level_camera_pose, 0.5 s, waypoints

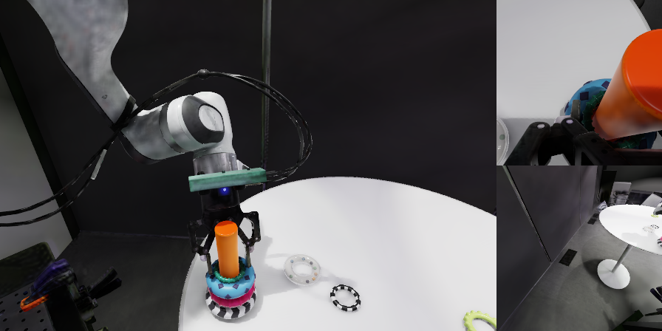R -41 441 387, 15 77 -62, -97 0 -23, 70. Camera 536, -1 49 87, 100 1 0
R490610347515577438403500477070

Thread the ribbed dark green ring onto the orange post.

R488605351515576437403500477088
